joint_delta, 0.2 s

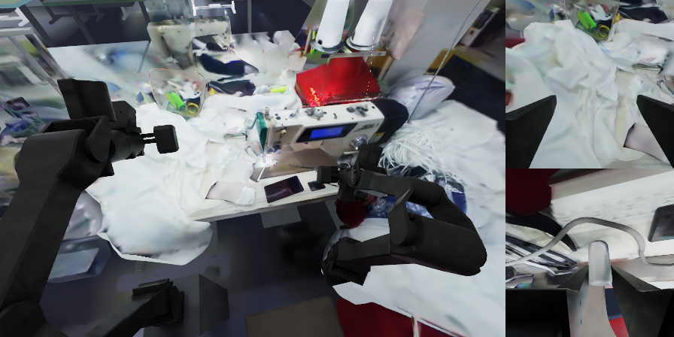R joints -30 82 30 2 -11 167, 307 -374 39, 64 -16 -75, 24 97 -1, 20. L joints -1 71 73 -44 0 0, 354 224 276, 75 -1 -66, -2 -100 0, 86. Camera -33 17 624, 58 -11 -81, -19 -98 0

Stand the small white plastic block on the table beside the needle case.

R500499499501500500497
